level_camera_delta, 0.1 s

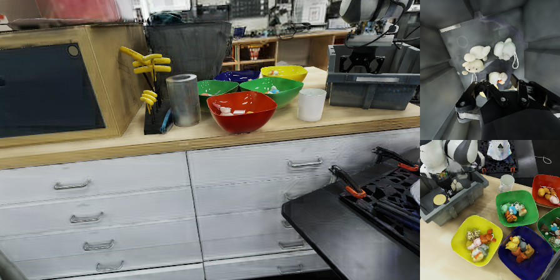R 561 262 861, 0 100 1, -79 -1 61, 64. Camera 312, -4 48 87, 100 8 0

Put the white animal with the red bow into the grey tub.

R500451499499500499500
